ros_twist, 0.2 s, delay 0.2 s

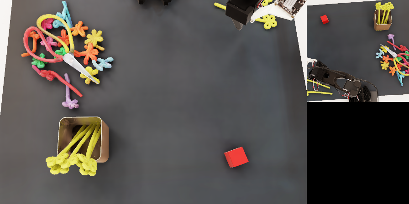R 80 186 52, 10 17 -98, 81 -59 -2, 18. Camera 385 14 561, -24 -1 -97, -4 100 0

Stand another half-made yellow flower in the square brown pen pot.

twist: {linear: {x: -0.027, y: 0.010, z: -0.005}, angular: {x: 0.00, y: -0.03, z: 0.24}}
gripper: {position: 0.017}
